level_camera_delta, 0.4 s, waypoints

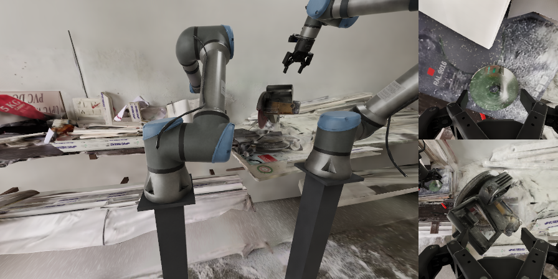R 466 -107 925, -8 89 46, 98 0 18, 87. L 70 229 1147, 2 100 0, 78 -1 62, 87. Camera 312, 0 29 96, 100 1 0

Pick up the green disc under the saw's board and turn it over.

R500500500500500500501 L566473376501515502501
